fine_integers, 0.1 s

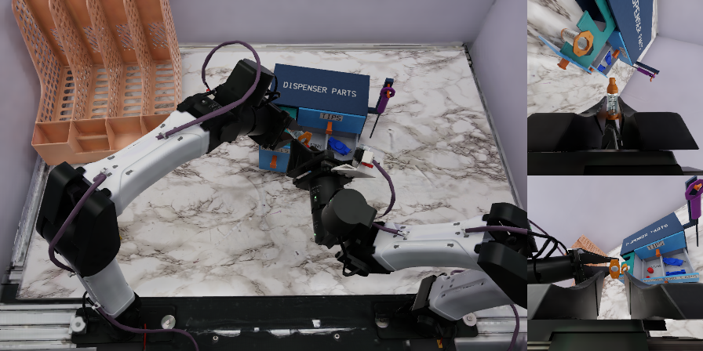R 279 -62 218, 100 4 8, 8 -78 -62, 41. L 334 -35 204, 50 -50 -71, 50 -50 71, 21. Camera -178 32 917, 50 -1 -87, -2 -100 1
27928,-6218,21823,-17467,5710,-18765,4131,33351,-3527,20360,22027,9205,3837,2068

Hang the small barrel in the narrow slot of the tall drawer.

29014,-6142,21623,-17538,5635,-18704,4164,33433,-3585,20102,22055,9186,3854,32
